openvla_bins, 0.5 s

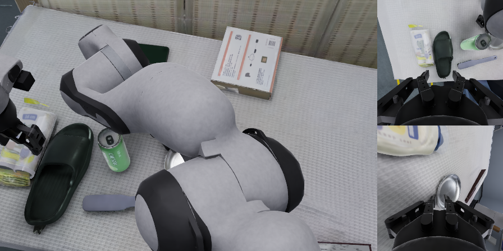R -47 48 929, 49 75 44, 57 11 -82, 22. L -338 37 734, 0 49 87, 96 25 -14, 65. Camera 867, 0 -48 -87

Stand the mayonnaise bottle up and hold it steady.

131 106 125 134 88 101 201 128 128 128 128 128 128 196
